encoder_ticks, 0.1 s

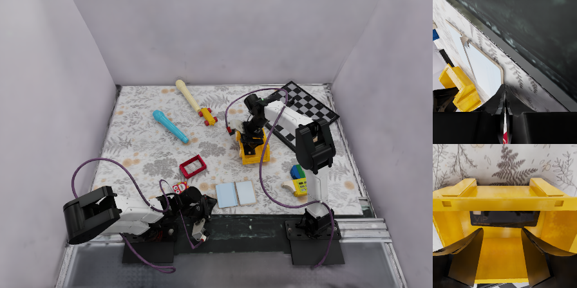R joints 26 122 97 -59 -18 -71, 375 -102 52, -3 32 -95, 99 13 1, 52. L joints -65 65 4 17 13 102, 111 63 11, 11 -73 -67, -9 66 -74, 0. Camera -195 54 953, 53 0 -85, -1 -100 -1
2339,3436,3154,1382,1843,1241,52,1314,2782,2096,2241,2196,3211,0

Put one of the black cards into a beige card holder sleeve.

2317,3420,3149,1355,1792,1216,92,1315,2786,2097,2238,2198,3212,0
